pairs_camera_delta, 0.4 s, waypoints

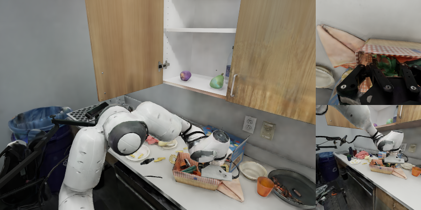R 283 386 995, 6 75 66, -98 -8 19, 42. Camera 834, 0 -92 -39

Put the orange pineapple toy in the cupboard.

position x=+1 y=-109 z=-50 rotation rx=-0.1 ry=+0.2 rz=+0.0 grip=-39
